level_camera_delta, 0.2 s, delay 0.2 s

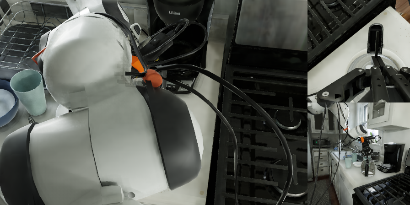R 5 740 599, 49 83 -25, -72 23 -65, 3. Camera 906, -1 77 64, 100 2 0

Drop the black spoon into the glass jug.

R505497505502502500519
